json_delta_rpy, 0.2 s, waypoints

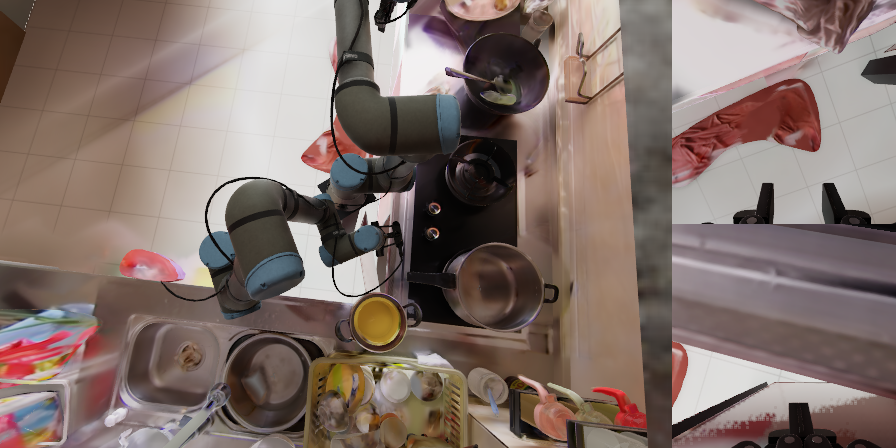R 213 244 593, 2 30 -95, 91 -39 -11, 0. L -321 564 942, 0 0 -100, 51 -86 0, 35. Camera 305 -10 1849, -18 11 -98, 53 85 0

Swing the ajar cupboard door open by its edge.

{"right": {"position": {"x": 0.9, "y": 0.8, "z": -20.3}}, "left": {"position": {"x": 0.1, "y": -0.2, "z": -0.3}}}
